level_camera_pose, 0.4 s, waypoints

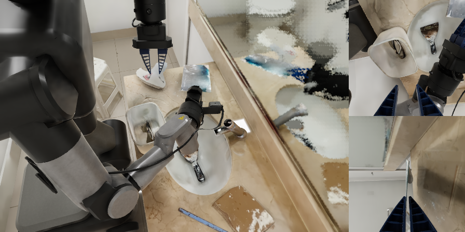R 99 624 560, 25 29 93, 3 95 -30, 5. L -61 462 500, 1 94 -34, 100 0 3, 27. Camera 740, 1 83 56, 100 -1 0
R525656390525529593503595470005 L485615375501594466600500503027

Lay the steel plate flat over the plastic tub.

R522634381525501597503600498000 L485615375501594466600500502028
